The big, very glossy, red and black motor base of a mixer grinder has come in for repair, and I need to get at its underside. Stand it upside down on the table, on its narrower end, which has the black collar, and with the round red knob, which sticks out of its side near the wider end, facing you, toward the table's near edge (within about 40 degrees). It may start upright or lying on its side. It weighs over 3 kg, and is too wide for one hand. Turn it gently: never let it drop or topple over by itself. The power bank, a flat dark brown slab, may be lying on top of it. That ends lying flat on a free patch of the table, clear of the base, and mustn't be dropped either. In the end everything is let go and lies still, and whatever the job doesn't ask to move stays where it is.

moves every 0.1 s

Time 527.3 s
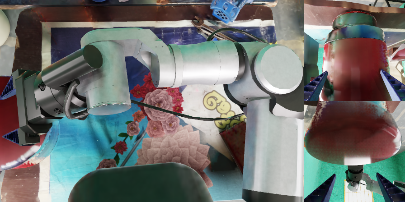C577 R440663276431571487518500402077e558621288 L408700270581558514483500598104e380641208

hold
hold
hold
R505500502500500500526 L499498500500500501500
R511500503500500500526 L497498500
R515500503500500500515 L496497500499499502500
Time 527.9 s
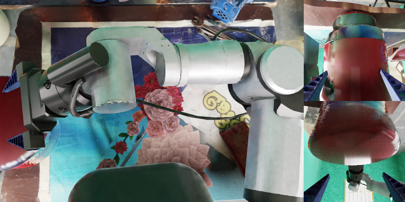C577 R442662277431571487517500402101e561621288 L408699270580559514483500598104e380640208

R515501502 L495497500499499503500
R515501502 L496497499
R515501502 L496498499500500502500
R515500502 L496498499499500502500e498489501
R512500501 L496498500e498489502
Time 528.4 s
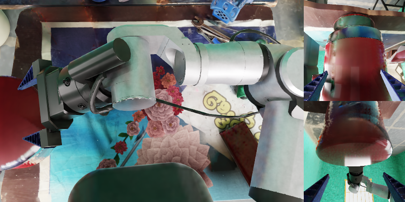C577 R450662278431571487517500402102e568621287 L405698270578562514482500598104e379636208

R511500502 L497499499499500502500
R513501502 L496498499500500503500
R515501503 L496497499
R515501502 L496497500500500502500
R515500502 L496497500499500503500
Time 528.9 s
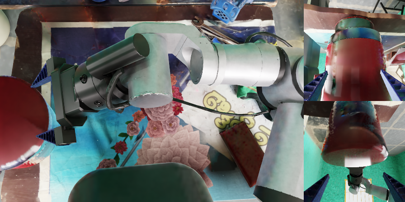C577 R457661279431571487518500402102e574622286 L404697270575565513483500598104e379633208

R515500502 L496497499
R514500502 L496498499500500502500
R511501502 L496499499
R512501502e510507497 L496498500500500502500
R514501502e512507496 L496498499499500503500
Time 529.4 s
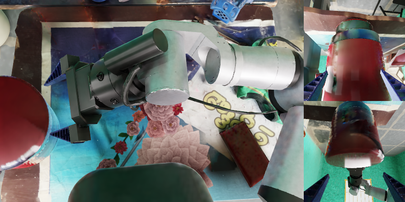C577 R463661280431571487518500402102e580623284 L402696269573567513483500598104e379630207

R515500503 L496497499499500503500
R514500502 L496498499
R514500502 L496498499500500502500
R515501502 L495498499500500503500e500489500
R514501503 L496497500499500503500
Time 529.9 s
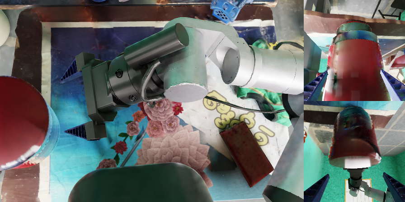C577 R470661282431571487518500402102e587623281 L400694269570570512483500598104e379627207

R512501502 L497499499
R511500502 L498499499500500502500
R510501502 L497499499
R509501502 L497498499500500502500
R509501501 L497498500
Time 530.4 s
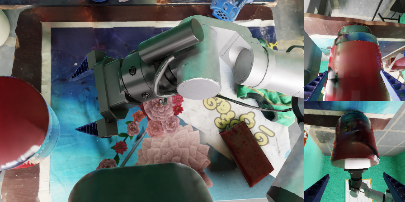C577 R476660283431571487518500402102e591624279 L398694268568573512483500598104e379624207

R509500501 L498498500
R508501501 L498499500500500501500
R506501501 L498499500
R506501500 L498499500
R506501500 L499499500499500501500
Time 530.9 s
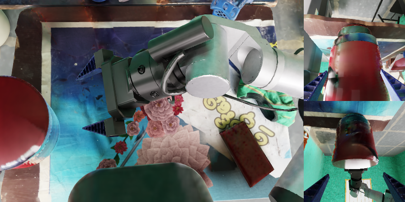C577 R479660283431571487518500402102e594623277 L397693268567573512483500598104e379623207

R505501500 L498499500
R505501501 L499499500
R505501501 L498499499500500501500
R505501501 L498499499
R505501501
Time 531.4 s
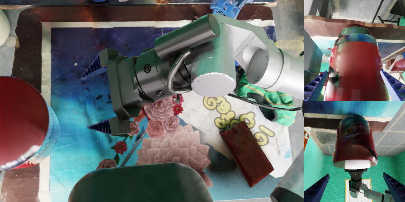C577 R481660284431571487518500402102e596623276 L397693268566574511483501598104e379622207

R506501500 L499499500500500501500
R506501500
R505501501 L499499500
R505501501 L498499500500500501500
R503501500
